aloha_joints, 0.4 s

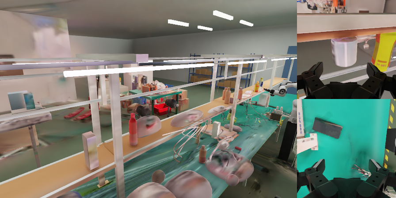R joints 0 -40 0 -152 0 113 46, 341 -309 311, 2 0 -100, -100 2 -2, 85. L joints 22 -38 -34 -153 135 136 -24, 521 278 491, 91 34 23, -35 94 1, 85. Camera -288 3945 1160, 73 -63 -27, -66 -75 0
[0.379, -0.668, -0.601, -2.673, 2.352, 2.375, -0.427, 1.00, 0.001, -0.700, 0.005, -2.658, -0.001, 1.980, 0.804, 1.00]

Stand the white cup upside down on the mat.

[0.449, -0.433, -0.604, -2.526, 2.440, 2.284, -0.435, 1.00, 0.001, -0.700, 0.005, -2.658, -0.001, 1.980, 0.804, 1.00]
